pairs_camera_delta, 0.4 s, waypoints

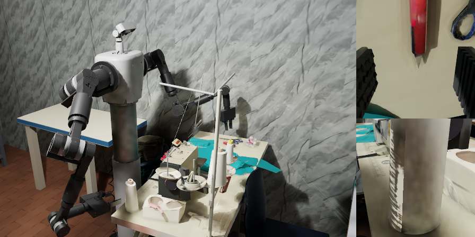R -306 379 1514, 75 -13 65, 66 25 -71, 80. L 364 67 2282, 12 97 22, 71 -24 66, 42. Camera 984, 0 -94 -34

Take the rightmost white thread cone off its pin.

done
